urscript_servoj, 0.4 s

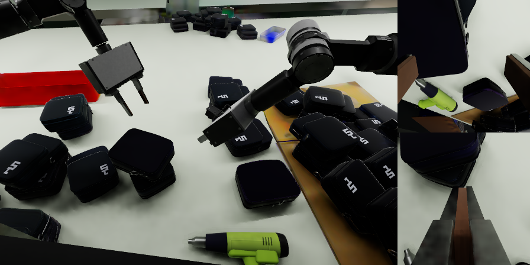R joints 16 85 -3 -92 101 51 29, 463 34 231, 11 59 -80, 88 -44 -20, 0. L joints -17 63 5 -73 54 -88 69, 562 245 242, -18 -36 -92, 90 -44 0, 61. Torso joints 474. Base. Head 6 47. Camera 132 8 612, 68 8 -73, 11 -99 0
servoj([0.2843, 1.4918, -0.0606, -1.6025, 1.7555, 0.8827, 0.5029]) # right
rq_move(255) # right
servoj([-0.2919, 1.1016, 0.0887, -1.2825, 0.9477, -1.5401, 1.1974]) # left
rq_move(44) # left
set_torso([0.474])
set_base([0.000, 0.000, 0.0000])
set_head([0.1043, 0.8203])

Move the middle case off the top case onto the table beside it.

servoj([0.2584, 1.5109, -0.0458, -1.5733, 1.7730, 0.8834, 0.4575]) # right
servoj([-0.2956, 1.0471, 0.0831, -1.3401, 0.9551, -1.5331, 1.1629]) # left
rq_move(45) # left
set_base([0.000, 0.000, -0.0002])
set_head([0.1053, 0.8198])
